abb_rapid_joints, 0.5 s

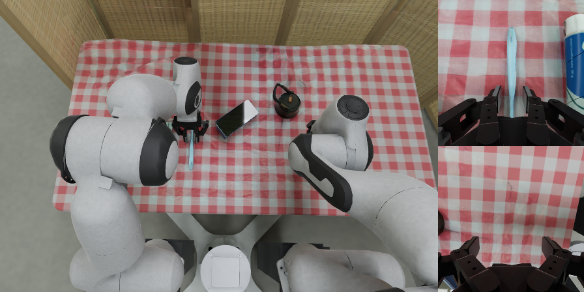R joints 2 -20 -2 -162 -1 142 42, 354 -245 164, 0 0 -100, -100 -7 0, 85. L joints -3 27 -7 -124 -2 126 125, 434 153 23, -44 0 -90, -1 100 1, 30. Camera 69 42 1092, 30 1 -95, 3 -100 0
T_ROB_R: MoveAbsJ [2.3,-20.5,-2.0,-162.5,-1.2,141.7,42.3], vmax, fine, tool0;
T_ROB_R: g_MoveTo 84.8;
T_ROB_L: MoveAbsJ [-3.4,27.4,-6.9,-124.0,-1.7,125.7,125.2], vmax, fine, tool0;
T_ROB_L: g_MoveTo 30.4;

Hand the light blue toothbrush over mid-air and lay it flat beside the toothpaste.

T_ROB_L: MoveAbsJ [-1.5,11.9,-7.0,-134.2,-2.0,127.9,127.6], vmax, fine, tool0;
T_ROB_L: g_MoveTo 30.5;
